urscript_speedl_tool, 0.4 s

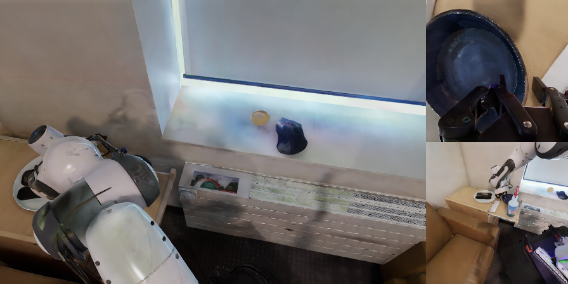R -401 978 552, 28 96 6, -92 29 -26, 41. Camera 988, 0 79 61, 100 0 0

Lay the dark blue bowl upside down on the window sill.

speedl(in_tool([0.001, 0.000, 0.001, 0.00, 0.00, 0.00]), a=5)
rq_move(193)
